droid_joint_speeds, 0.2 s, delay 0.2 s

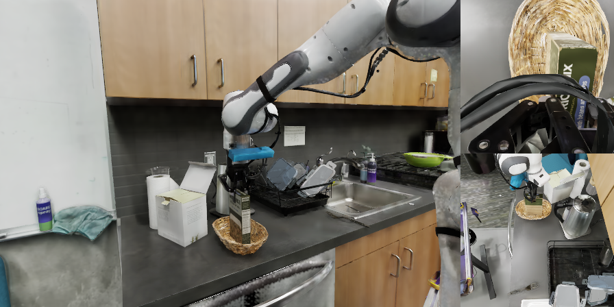R joints 21 2 -16 -121 -1 124 24, 551 42 283, 0 -1 -100, 32 95 -1, 26. Camera 24 541 523, 74 -66 -12, -67 -75 -3

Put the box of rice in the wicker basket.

[0.00, -0.01, 0.00, -0.01, 0.00, 0.00, 0.00, 0.99]
